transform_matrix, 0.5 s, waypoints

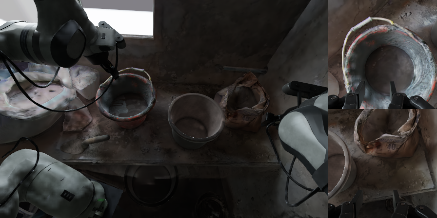R 406 -299 335, 38 8 -92, 11 -99 -4, 50. L 431 337 352, 32 -9 -94, -47 -88 -8, 42. Camera -8 1 847, 56 14 -82, 30 -95 5
right matrix: 0.918 0.113 0.379 0.406 0.089 -0.993 0.082 -0.299 0.386 -0.041 -0.922 0.335; gripper: 0.050
left matrix: 0.821 -0.471 0.321 0.431 -0.468 -0.879 -0.091 0.337 0.326 -0.075 -0.943 0.352; gripper: 0.042

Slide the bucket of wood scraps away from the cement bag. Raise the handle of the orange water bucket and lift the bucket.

right matrix: 0.942 0.257 0.216 0.478 0.222 -0.959 0.173 -0.207 0.252 -0.115 -0.961 0.256
left matrix: 0.499 -0.859 0.118 0.528 -0.854 -0.510 -0.102 0.325 0.148 -0.049 -0.988 0.311
